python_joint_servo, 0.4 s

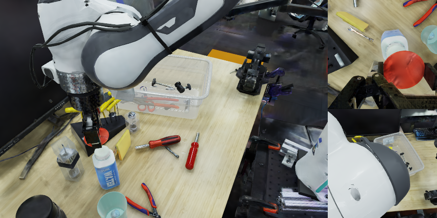R joints 10 20 13 -101 -5 122 -8, 602 240 218, 1 -1 -100, -52 85 -1, 61. Camera 294 579 690, 26 -70 -67, -94 -35 0
arm.servo_j([0.174, 0.348, 0.230, -1.763, -0.088, 2.124, -0.141])
arm.gripper.move(0.061)

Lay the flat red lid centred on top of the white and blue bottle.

arm.servo_j([0.185, 0.401, 0.241, -1.655, -0.094, 2.063, -0.193])
arm.gripper.move(0.021)
